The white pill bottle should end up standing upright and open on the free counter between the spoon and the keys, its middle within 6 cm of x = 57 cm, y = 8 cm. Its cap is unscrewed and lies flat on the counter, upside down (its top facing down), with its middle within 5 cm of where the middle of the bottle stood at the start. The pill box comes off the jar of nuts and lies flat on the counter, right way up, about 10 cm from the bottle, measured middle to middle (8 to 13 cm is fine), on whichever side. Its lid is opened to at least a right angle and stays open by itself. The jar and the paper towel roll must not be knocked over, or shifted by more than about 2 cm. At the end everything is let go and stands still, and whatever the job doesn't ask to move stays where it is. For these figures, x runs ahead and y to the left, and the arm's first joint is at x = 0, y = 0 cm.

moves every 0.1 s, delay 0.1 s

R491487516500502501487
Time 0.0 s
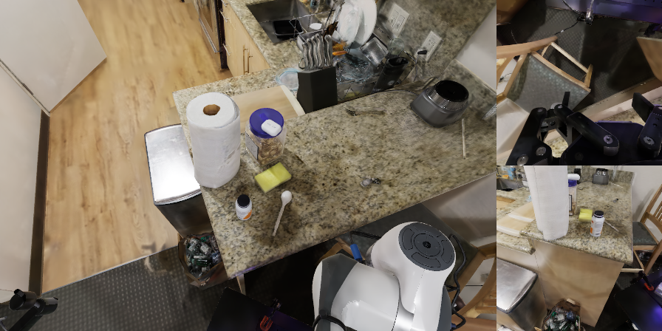C558 R576675278516599503405515526090e509588172

R483474532500504501487
R474463547500506502489
R469457556498506503500
R467457559497507504500
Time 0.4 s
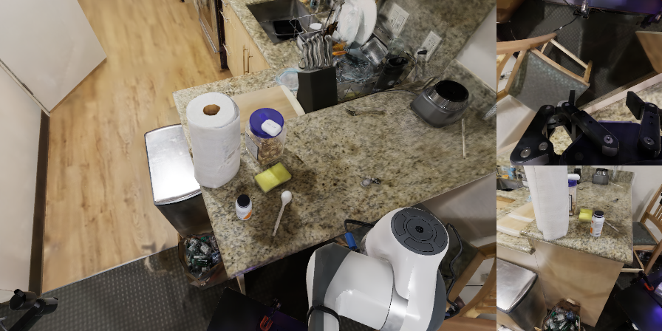C558 R572669285517598504406515530076e510587175

R467458561497507505500
R470465557497507506500
R473470552497507506500
R476475547497507505500
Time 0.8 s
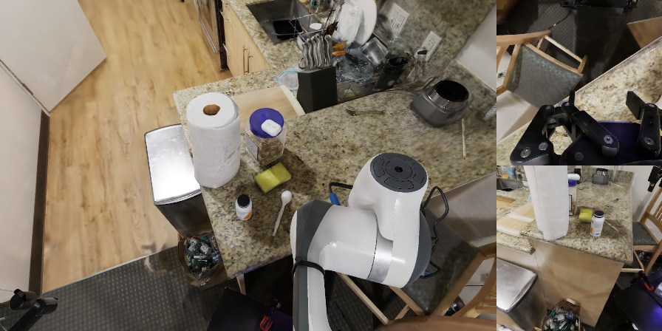C558 R564658301515599504407513535076e514581185

R476477545497507505500
R474478545497506505500
R474479545497506505500
R473481546497506504500
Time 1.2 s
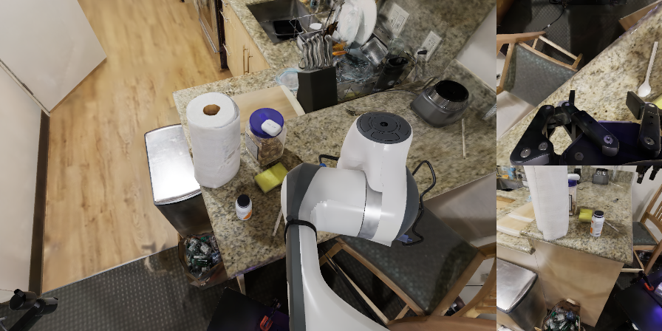C558 R558652314513599503409511540076e517578196

R473483547498506504500
R473485547498507505500
R472489548498507505500
R473491548497507505500
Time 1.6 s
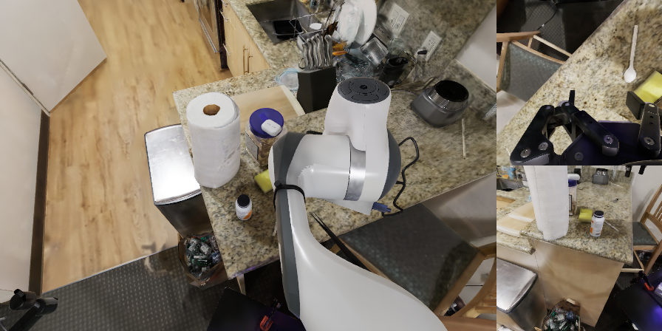C558 R551647326512599502411510544076e521576207

R473493548497506505500
R473495549497506505500
R473496549498507505500
R474497548498507504500
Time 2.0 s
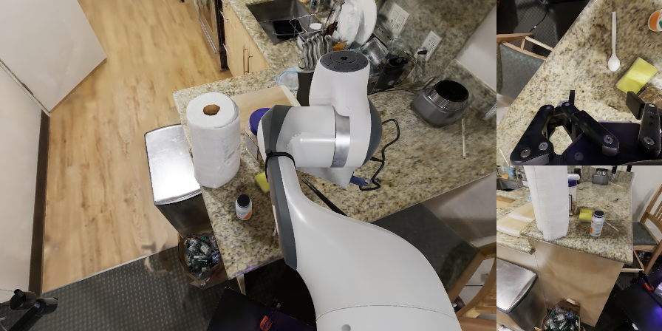C558 R544646339509600502413507549076e524576219

R475497548498507503500
R475497548497506503500
R477496549497506502500
R478497549497506502500
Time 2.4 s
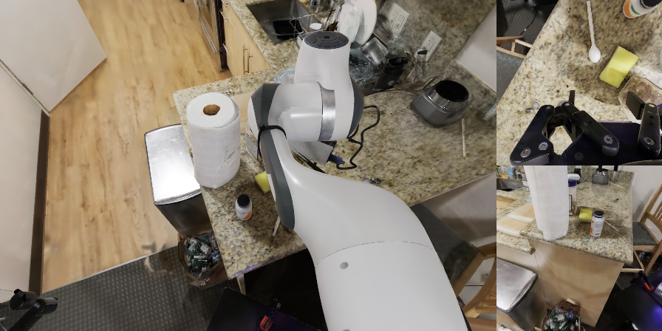C558 R536646352505600501416503554076e528578231

R479497550498507501500
R479498550498507501500
R479498550498507501500
R478498550498506502500
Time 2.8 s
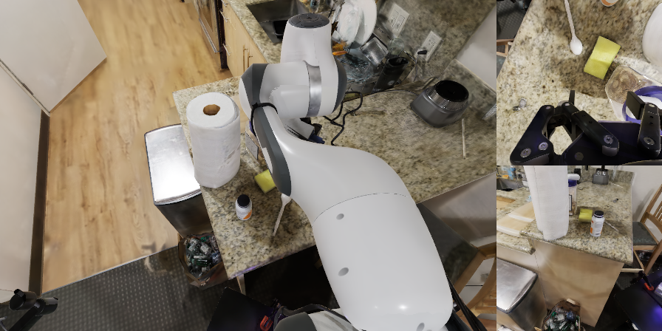C558 R529646365503600501419502558076e531583245

R480498548498506502500
R486498538498505501500
R489499533498505501500
R490498529499504500500
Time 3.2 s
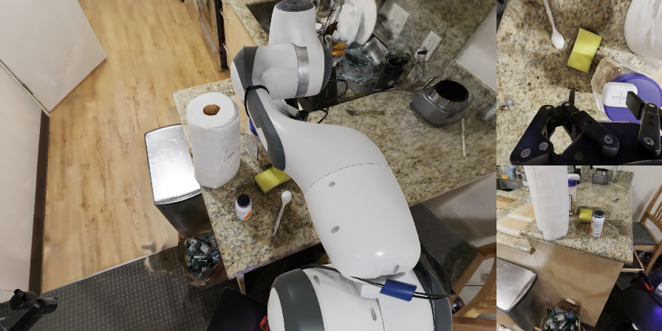C558 R523646377501600500422500562076e531591259

R491497526499504500500
R492498523499503500500
R493498519499503500500
R495499517499503500500
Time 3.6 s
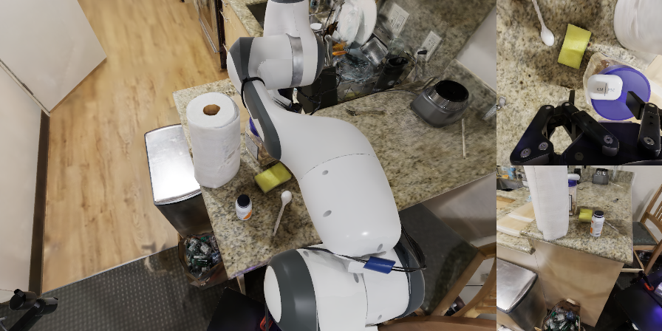C558 R520646383500600501423500564076e531596265

R497499514499503500500
R497499513499503499500
R498499512
R497500512
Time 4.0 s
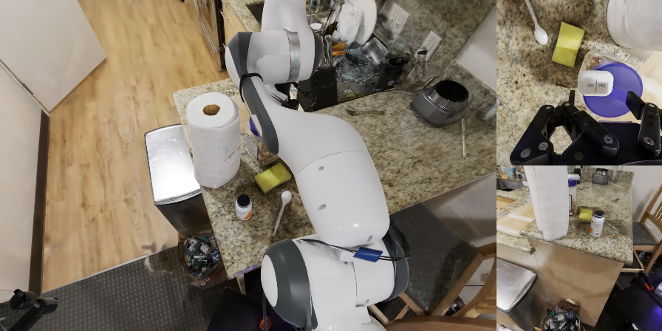C558 R518646387499600501424499565076e530601271

R499500509
R500500507
R502500504
R503500502
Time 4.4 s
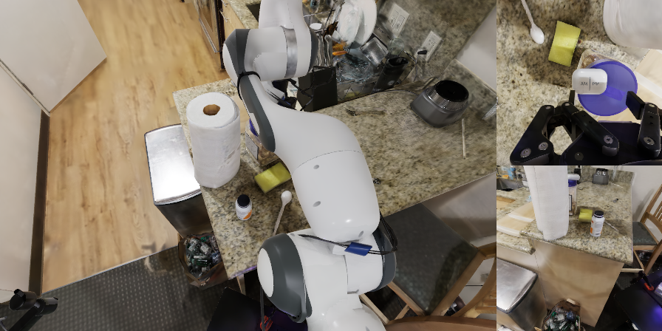C558 R517646389499600501424499565076e529604274

R504500501
R504500500
R503500501
hold
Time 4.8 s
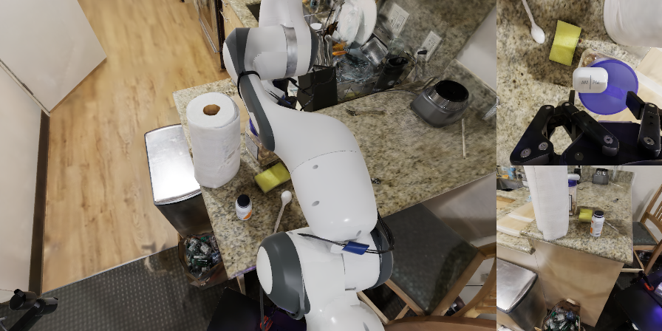C558 R518645389500600500425500566076e529606275

hold
hold
hold
hold
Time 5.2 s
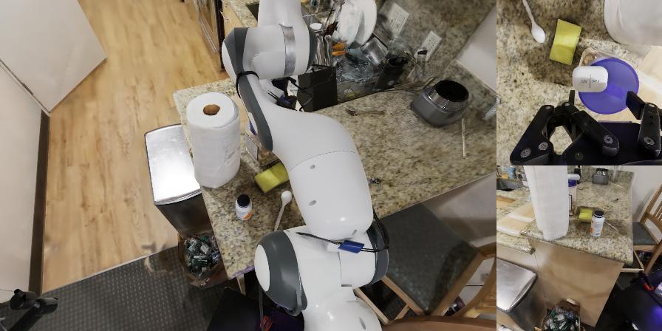C558 R518646389500600500425500566076e528607275

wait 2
R500503491501500499500
R501506484503499498500
R502508479504499497500
R502506478503500497500
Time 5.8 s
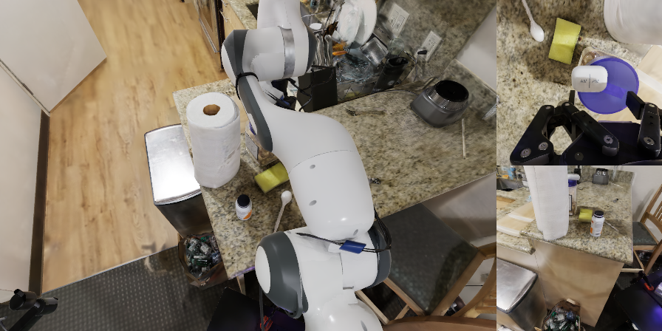C558 R518647389501600501425500566076e528605274

R502508479
R501511483
R500514487
R500515490
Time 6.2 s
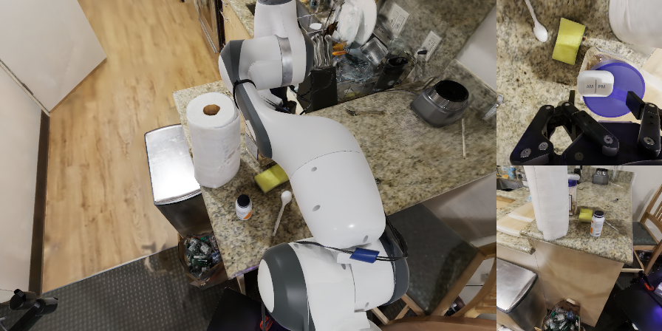C558 R518648386504600503425501566076e529599268

R500515492
R499512492
R499509492
R499508492
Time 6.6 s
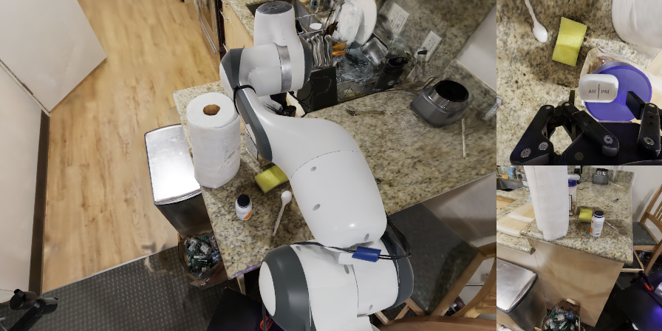C558 R519652386505600502425502566076e529598267

R498505493
R498503493
R498502493
R498502493
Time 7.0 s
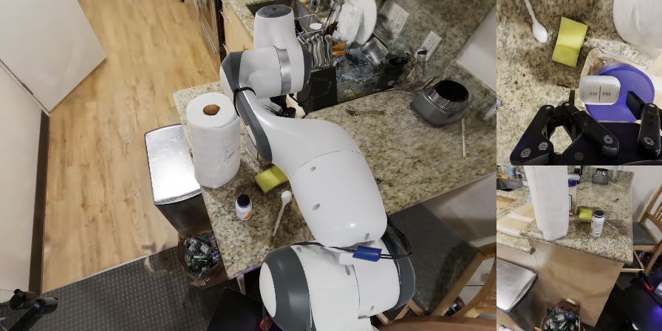C558 R519653386505600502425502566076e530597266

R498502493
R498503492
R497506491
R496509492
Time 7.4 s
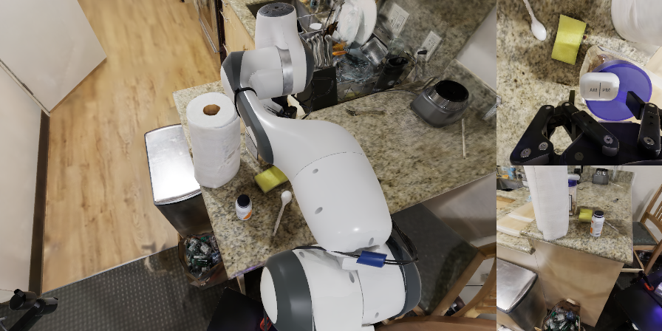C558 R519651385504600505425500567076e530595264

R496510495
R497508498
R499504500
R500500502
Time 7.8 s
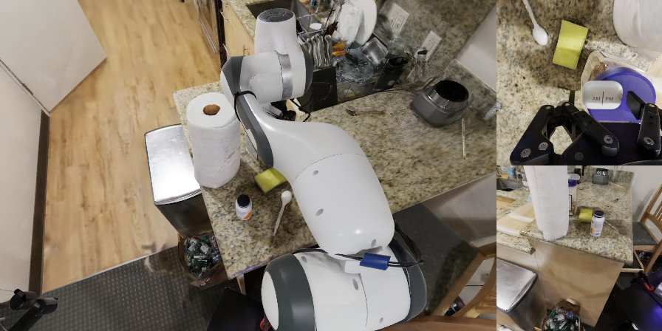C558 R518654383504600503425501566076e530594263

R500498502
R500498502
R499498502
R499498502
R500498502
R500498502
R500499502
hold
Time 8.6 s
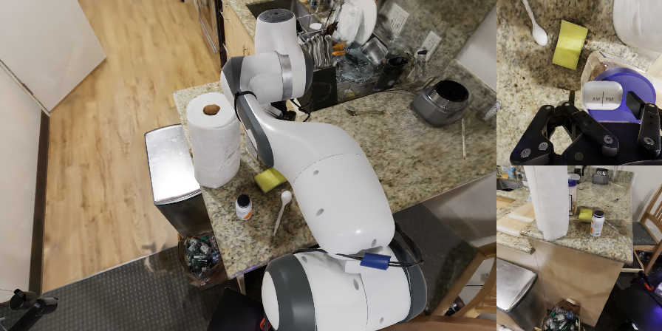C558 R518653384504600504425500566076e530594263

hold
hold
hold
R500501501500499500460
R500501501500499500460
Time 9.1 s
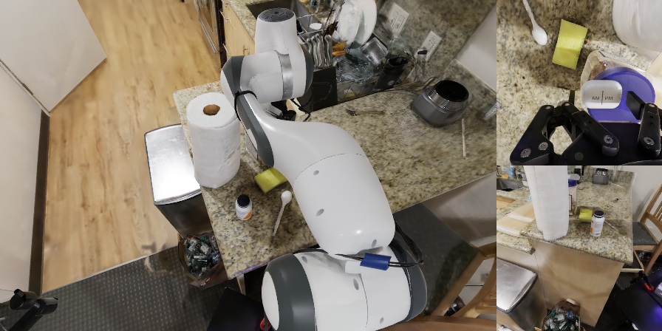C558 R518653384504600504425500566075e530594263

R500501501500499500460
R500501501500499500460
R500501501500499500460
R500501501500499500460
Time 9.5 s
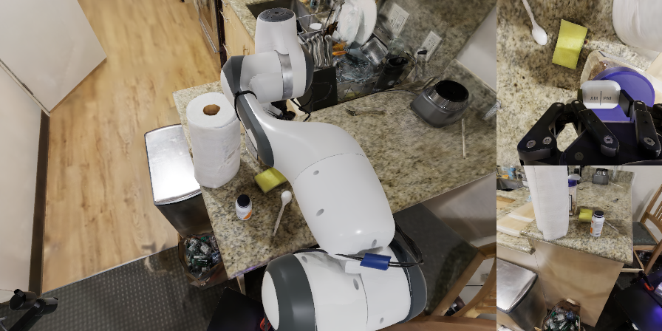C558 R518653384504600504425500566057e530594263

R500501501500499500460
hold
hold
hold
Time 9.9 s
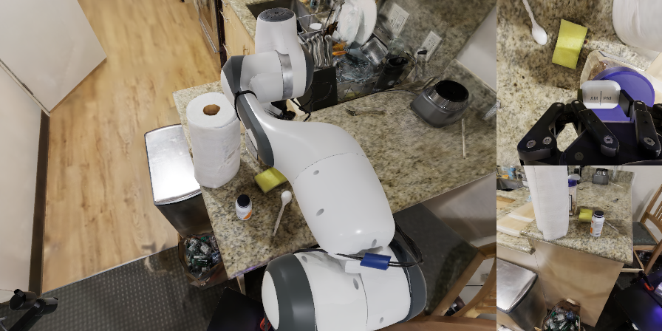C558 R518653384504600504425500566057e530594263

hold
hold
hold
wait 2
R500501500500500500514
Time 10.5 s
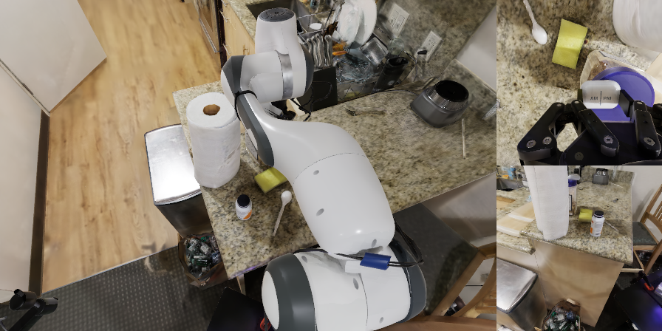C558 R518653384503600504425500566056e530594263

R500501500500500500510
R500501500500500500510
hold
R500498500
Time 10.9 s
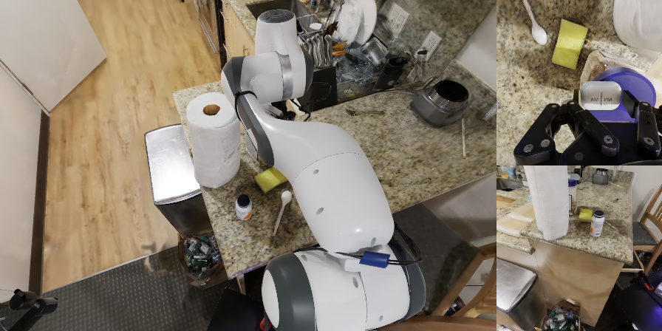C558 R518654384503600503425500566066e530595264

R500495500
R500495500
R500496499
R500498498
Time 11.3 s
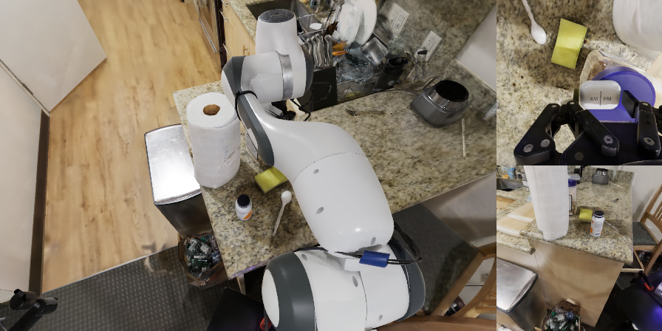C558 R518654385503600504425500566066e530595264

R500499498
R500499498
R500500498
R500501498
R501501498
R501502498
R501502498
R501502498
R501502498
R501502498
R501501498
R501501498
hold
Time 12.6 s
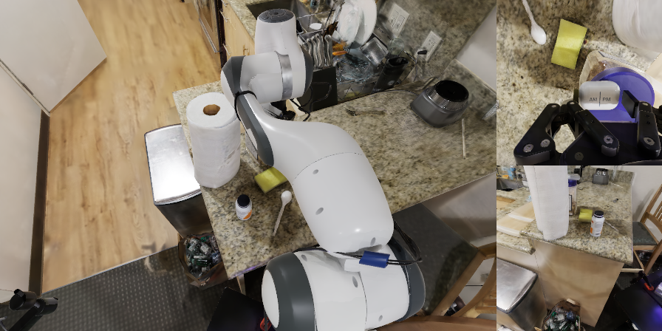C558 R518654384503600504424500565066e530595264

hold
hold
hold
hold
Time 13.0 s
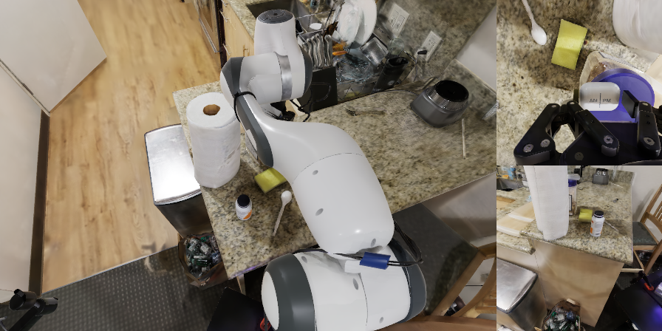C558 R518654384503600504424500565066e530594263

hold
hold
hold
hold
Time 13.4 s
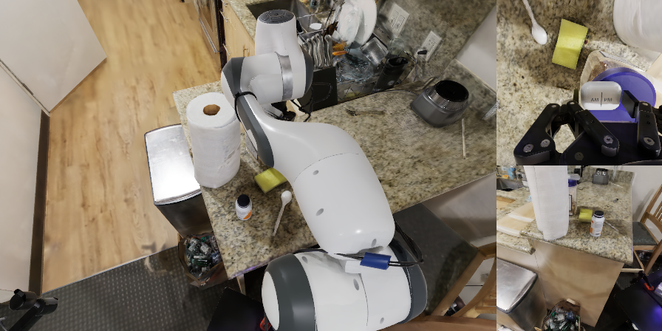C558 R518654384504600504424500566066e530594263

hold
R499499500
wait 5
R499499500500501500460
R499500500499501500460
R499500500499501500460
R499500500499501500460
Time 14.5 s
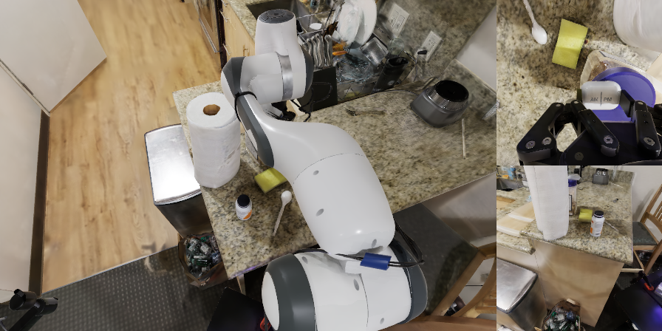C558 R518653384504600504424500566058e530594263

R499500500499501500460
R499500500499500500460
hold
hold
hold
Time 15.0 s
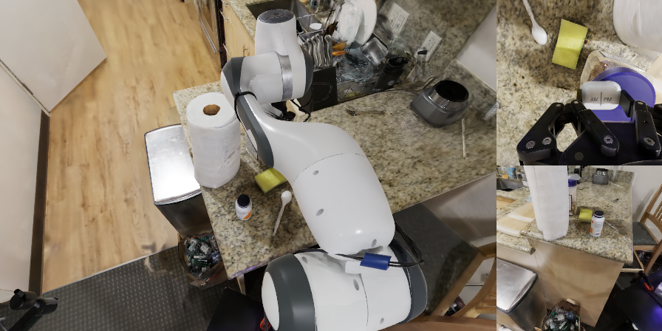C558 R518653384504600504425500566058e530594263

hold
R500500503
R501500503
R501500503
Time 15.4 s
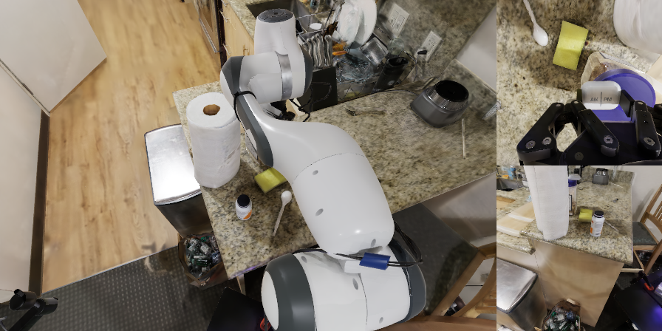C558 R518653383504600503425501566058e530594263

R501500502
hold
hold
hold
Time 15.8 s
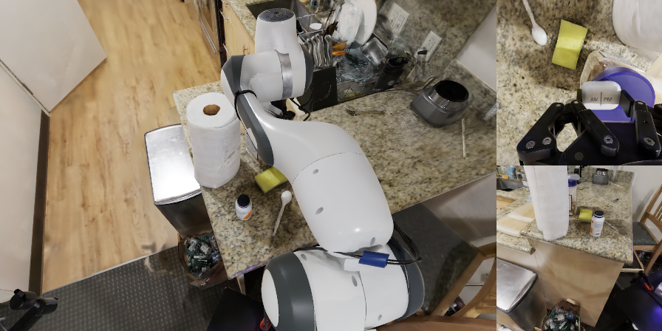C558 R518653384503600503425500566058e530595264

hold
R501496499500508501490
R501491499499516501490
R500488499498523502490
R498487501498526504490
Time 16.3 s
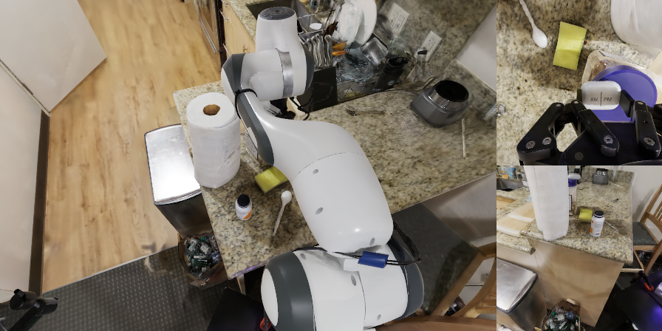C558 R519652384504600502431501572058e530595264

R496489503497526506490
R496491505497526507490
R496493507496526509490
R495494509496526511490
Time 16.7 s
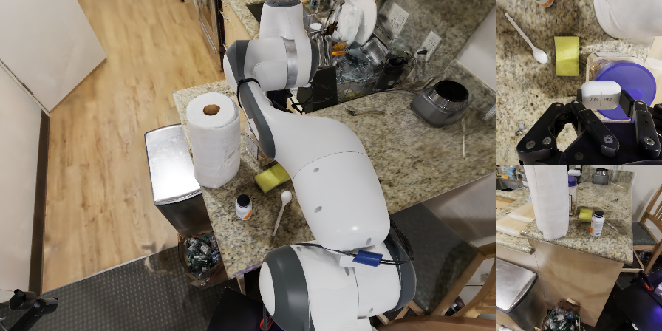C558 R518649383499600499451501587058e530598267

R494494510496525513490
R494494512496524515490
R494494512496523517490
R495494513496523518490
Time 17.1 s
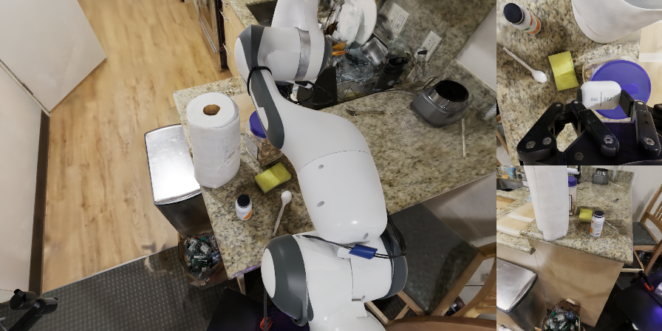C558 R515647385485599496476500597058e532603272

R496494512497522520490
R496495512498521521490
R496495511499520522490
R495496512500519523490
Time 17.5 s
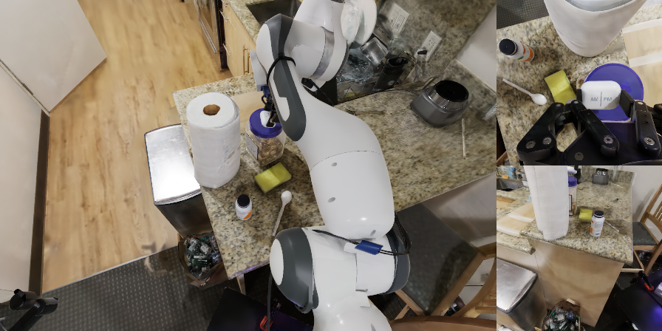C558 R514645388466594498495500600058e536606274

R494498509501517525490
R494499505501515525490
R494499501501513526490
R495498498502512525490
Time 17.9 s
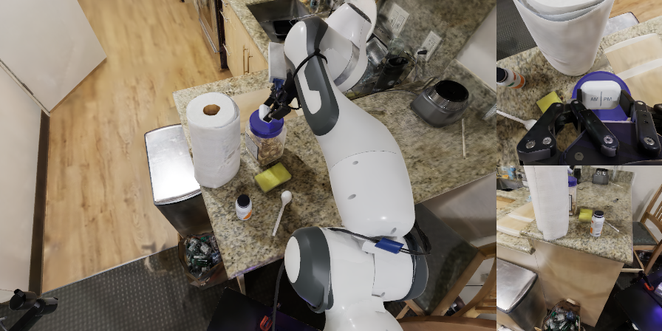C558 R512645393443582505509500600058e542605272

R495499497503511525490
R495500496504510525490
R496501496504510524490
R496501496505510524490
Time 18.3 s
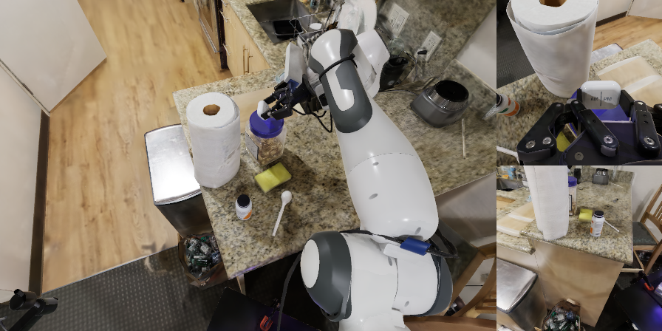C558 R511644395423563513517500599058e547602268

R496502496505510524490
R496502495505509524490
R497503495505509524490
R497503496506510523490
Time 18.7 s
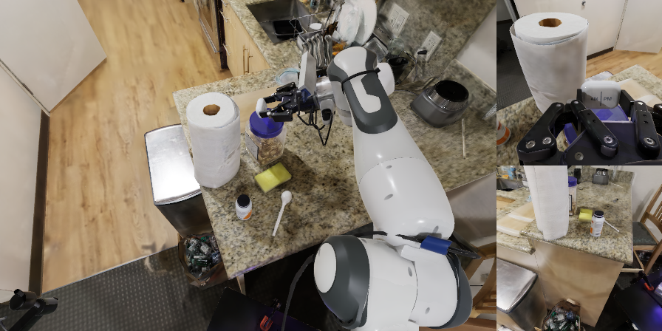C558 R510643396412542520522500598058e550601266

R498507496505509520490
R498511496504508516490
R498515495502506509490
R498517496501505504490
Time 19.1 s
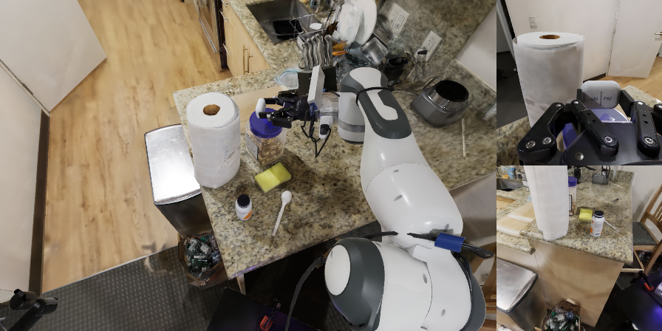C558 R509644396406520527527499596058e554601264

R499514497500504501490
R499513498499504500490
R500512498499504500490
R500511498499504500490
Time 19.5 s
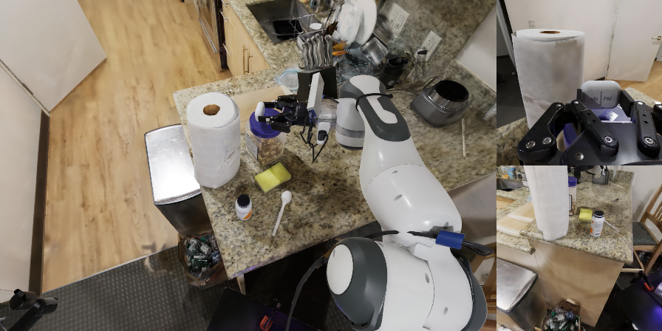C558 R509647396406519527528499596058e554601264

R500512498499504500490
R500513498499504500490
R501512498499504500490
R501510498499504500490
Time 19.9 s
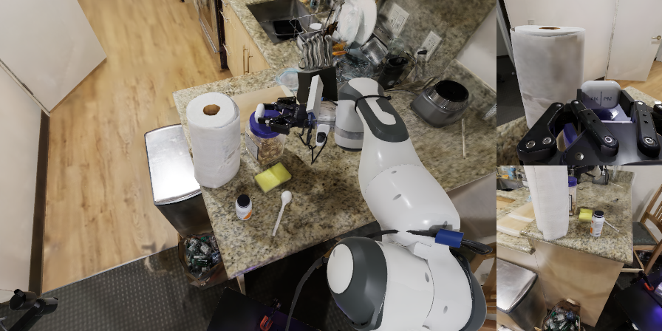C558 R509649396406519528528499596058e555601264

R501508498499504500490
R501506498499504500490
R501506498499503500490
R501506498499503500490
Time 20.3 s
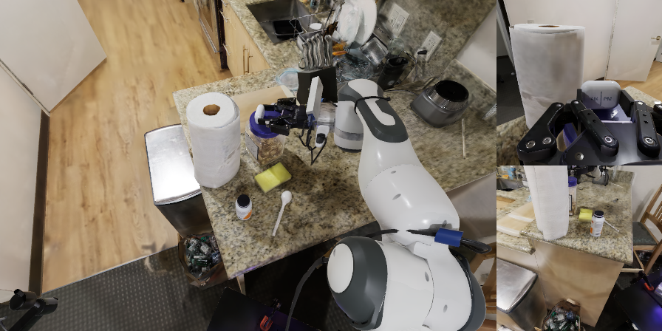C558 R509649396406518528528499596058e555601265

R501506498499503500490
R500506498499503499490
R500506497
R500506497
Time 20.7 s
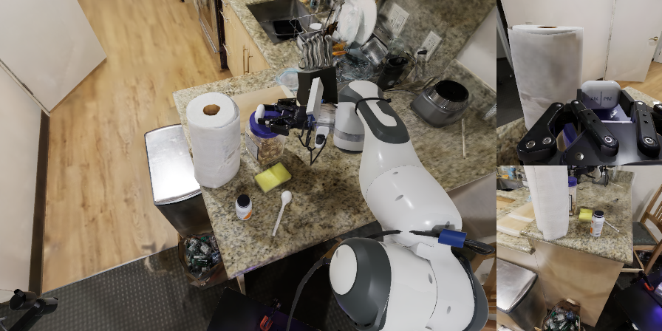C558 R509649396406517530530500595058e555601264

R500506497
R500506497
R500506497
R500506497
